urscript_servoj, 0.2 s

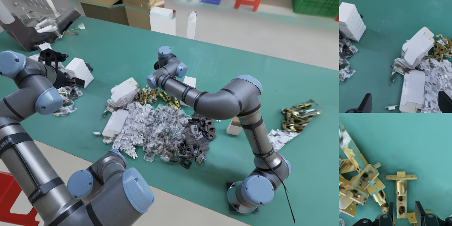R joints -48 -135 -64 -71 90 13, 662 39 84, 0 0 -100, 48 -88 0, 32. L joints -45 -53 -110 -86 69 42, 376 428 439, 49 -2 -87, -3 -100 1, 88. Camera -142 -27 1057, 53 3 -85, 3 -100 -2
servoj([-0.8360, -2.3644, -1.1132, -1.2418, 1.5715, 0.2329]) # right
rq_move(161) # right
servoj([-0.7903, -0.9222, -1.9170, -1.5053, 1.2036, 0.7268]) # left
rq_move(0) # left

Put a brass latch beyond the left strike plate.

servoj([-0.8349, -2.3702, -1.1279, -1.2212, 1.5715, 0.2343]) # right
rq_move(162) # right
